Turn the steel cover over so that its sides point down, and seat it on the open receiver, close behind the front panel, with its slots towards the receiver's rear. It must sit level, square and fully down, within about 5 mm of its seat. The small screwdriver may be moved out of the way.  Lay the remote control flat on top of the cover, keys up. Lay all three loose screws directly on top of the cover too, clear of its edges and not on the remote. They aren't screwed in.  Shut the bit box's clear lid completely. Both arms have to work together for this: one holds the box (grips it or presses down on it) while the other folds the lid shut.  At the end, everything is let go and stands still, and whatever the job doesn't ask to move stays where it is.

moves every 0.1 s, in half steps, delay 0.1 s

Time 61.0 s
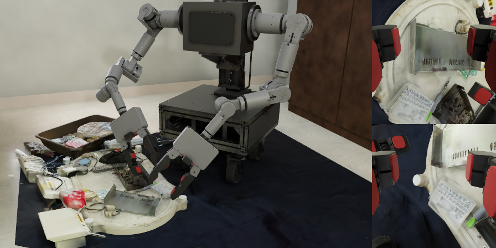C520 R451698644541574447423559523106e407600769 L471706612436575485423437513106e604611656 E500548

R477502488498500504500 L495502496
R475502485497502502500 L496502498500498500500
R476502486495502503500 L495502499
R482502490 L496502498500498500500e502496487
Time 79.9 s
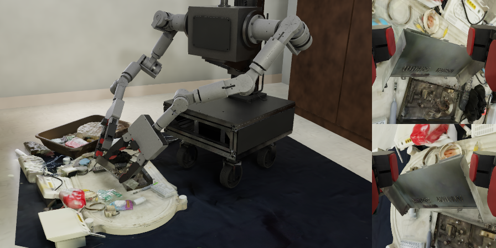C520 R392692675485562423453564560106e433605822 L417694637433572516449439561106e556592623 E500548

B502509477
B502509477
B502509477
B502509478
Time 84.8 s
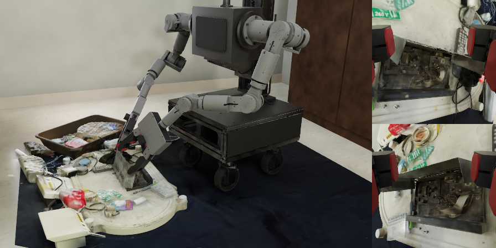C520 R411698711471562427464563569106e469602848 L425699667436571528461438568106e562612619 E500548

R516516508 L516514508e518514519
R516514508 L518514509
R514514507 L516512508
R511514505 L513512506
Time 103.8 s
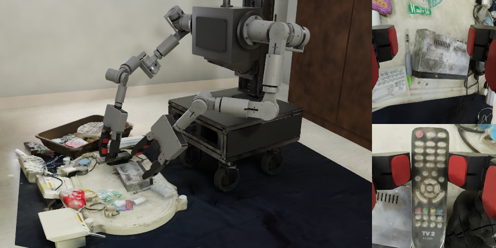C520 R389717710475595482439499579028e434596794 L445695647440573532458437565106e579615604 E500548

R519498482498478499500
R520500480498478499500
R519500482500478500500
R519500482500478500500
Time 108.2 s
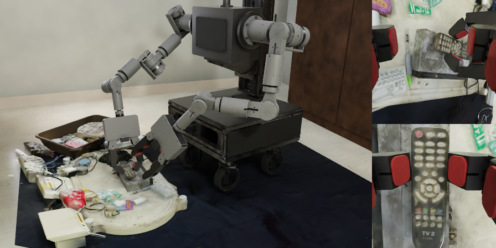C520 R422721679512595473408500460028e443588760 L445695647440573532458437565106e579615604 E500548

R500504500
R500506500
R500506500
R501506498
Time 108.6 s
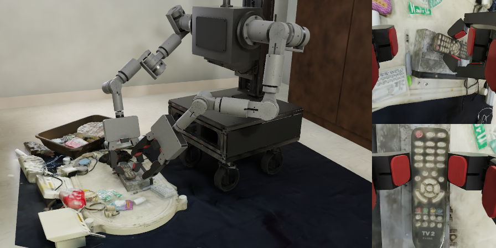C520 R422722679512595472408500460028e444588758 L445695647440573532458437565106e579615604 E500548

R501506498
hold
hold
hold
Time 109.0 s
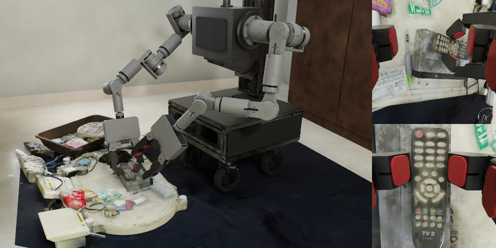C520 R423723678512595472408500460028e445587757 L445695647440573532458437565106e579615604 E500548

hold
hold
R500500500500500500540
R500500500500500500540
R500500500500500500540
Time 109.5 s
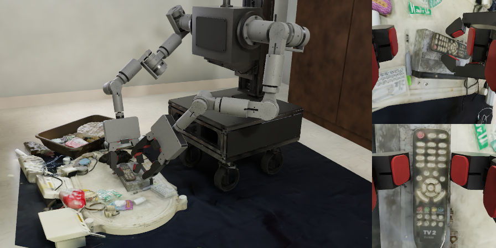C520 R422723678512595472408500460063e445587757 L445695647440573532458437565106e579615604 E500548

R500500500500500500540
R499500502500500500531
R499500502500500500510
hold
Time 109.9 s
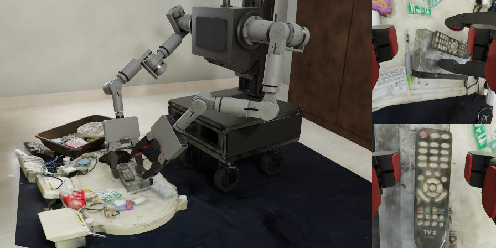C520 R422722678512595472408500460106e445587758 L445695647440573532458437565106e579615604 E500548

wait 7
R499488502
R498474503
R497472508
R496474509
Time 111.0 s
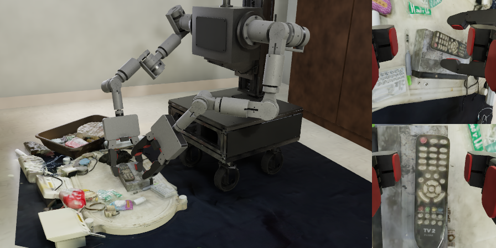C520 R422718678512595472408499460106e442588762 L445695647440573532458437565106e579615604 E500548

R496484507
R497484505
R498476506
R497472508
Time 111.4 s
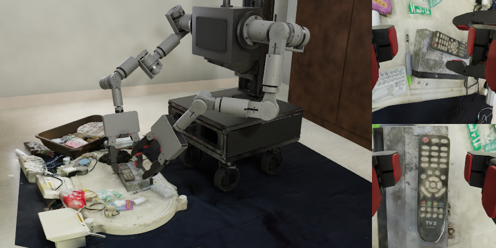C520 R422714679512595472408500460106e438589767 L445695647440573532458437565106e579615604 E500548

R496472507
R497482505
R497482505
R497476505
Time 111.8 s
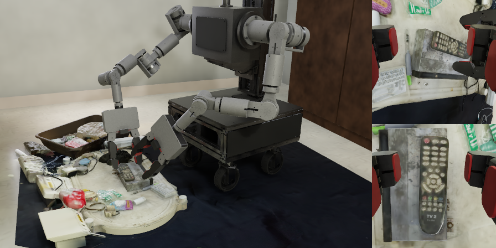C520 R422709680512595472408500460106e435588771 L445695647440573532458437565106e579615604 E500548

R497472505
R497472505
R498482503
R498482503
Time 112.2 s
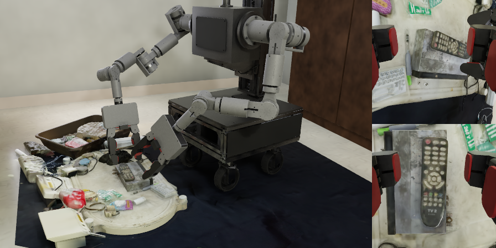C520 R421704681512595472409500460106e433587773 L445695647440573532458437565106e579615604 E500548

R498474506
R497472505
R497472505
R497482505
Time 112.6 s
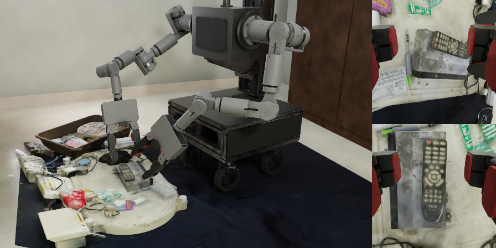C520 R421698682512595472409500460106e431586775 L445695647440573532458437565106e579615604 E500548

R498494503
hold
hold
hold
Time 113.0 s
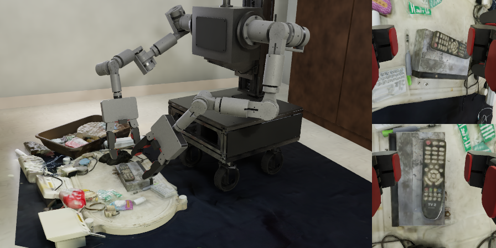C520 R421697683512595472408500460106e431585776 L445695647440573532458437565106e579615604 E500548

L499498502e497498501
L496500502502500501500e501500503
L489500502504500505500e507504504
L483500503506498509500e513506509
L480502501507496512500e519510510
L476502496506494516500e523510513
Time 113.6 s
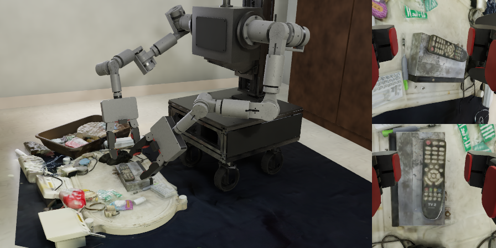C520 R421697683512595472408500460106e431585776 L442695647435568534461432563106e581616605 E500548

L474502485507492519500e526512515
L474504473507490519500e528512519
L475508457504486519500e530512520
L482510440501482520500e534512520
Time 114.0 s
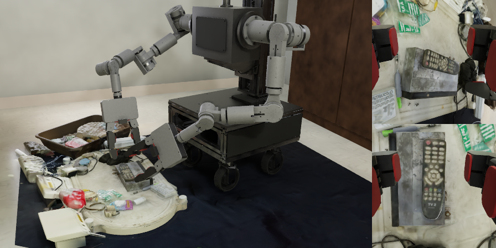C520 R421697682512595472408500460106e431585776 L436696641424557531467425557106e588618609 E500548

L491514420498478521500e539512524
L502520398494472520500e541512525
L518528378491468518500e543510526
L539536361486468514500e542508528
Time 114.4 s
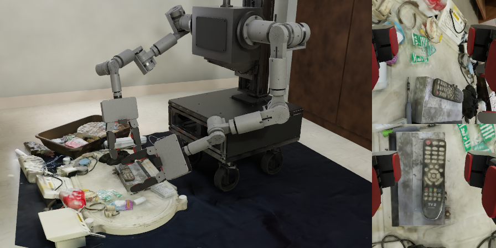C520 R421697683512595472408500460106e431585776 L436700620412545512468422554106e596621614 E500548

L565542344481464511500e543506529
L590546334477460509500e547506531
L617550326474458502500e545504530
L646548326469458496500e545502530
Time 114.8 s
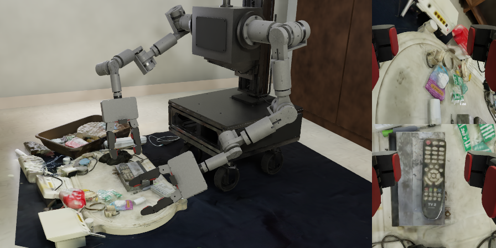C520 R421697683512595472408500460106e431585776 L455711584411540479456430557106e605622620 E500548

L675548330468458491500e545500530
L695540339466460487500e542498528
L713534355464460481500e540496526
L722520371464462479500e537494527
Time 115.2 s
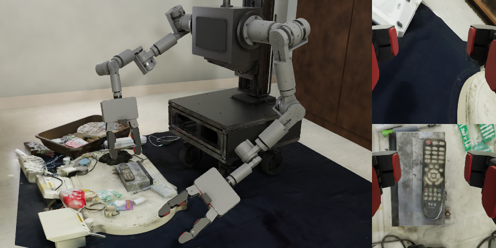C520 R421697683512595472408500460106e431585776 L495719549426537444433451556106e614622626 E500548

L727508389466464475500e536494526
L725498409467468474500e533492522
L715488429470472473500e530492520
L697476445473474472500e526492519
